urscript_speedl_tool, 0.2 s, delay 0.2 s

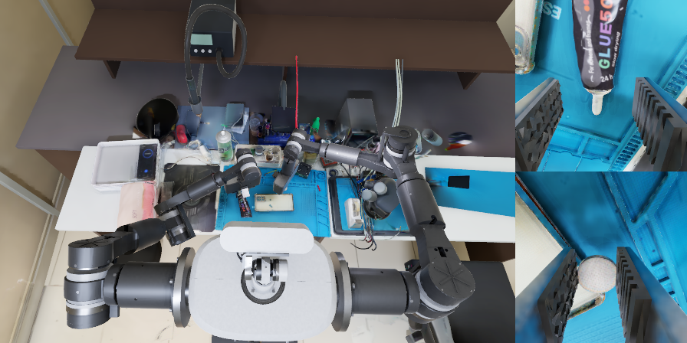R 137 1217 586, 0 100 1, 53 0 85, 22. L -43 1197 547, -5 100 -5, -94 -6 -34, 42. Camera 1270, 2 88 48, 100 -2 0

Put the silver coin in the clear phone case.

speedl(in_tool([-0.060, -0.080, 0.043, 0.00, 0.01, 0.88]), a=5) # right
rq_move(219) # right
speedl(in_tool([0.000, 0.000, 0.000, 0.00, 0.00, 0.00]), a=5) # left
rq_move(121) # left
